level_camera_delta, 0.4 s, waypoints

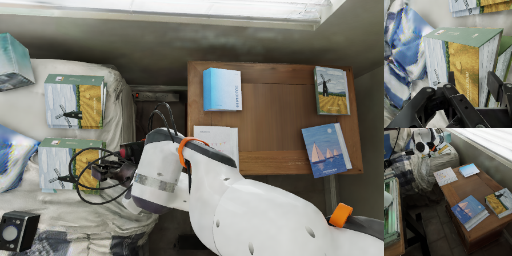R -214 794 15, -83 50 24, 55 81 21, 46. Camera 876, 8 98 16, 100 -8 0

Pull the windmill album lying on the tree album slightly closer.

R497508502498501500499
